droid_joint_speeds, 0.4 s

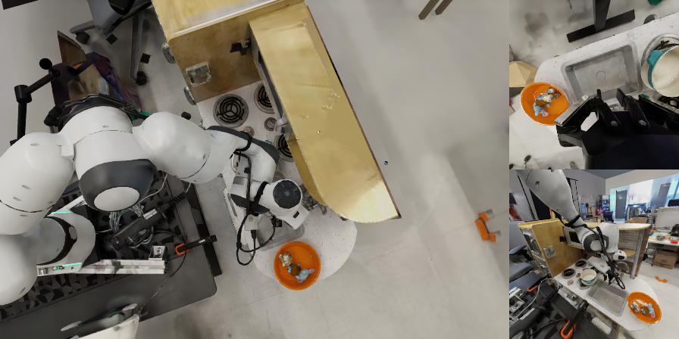R joints 20 59 -26 -102 43 148 -20, 590 -78 184, -5 -1 -100, 24 97 -2, 38. Camera 511 -135 1370, 5 16 -99, 96 -30 0

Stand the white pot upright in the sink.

[0.16, -0.04, 0.04, -0.07, 0.00, 0.05, 0.02, 0.57]
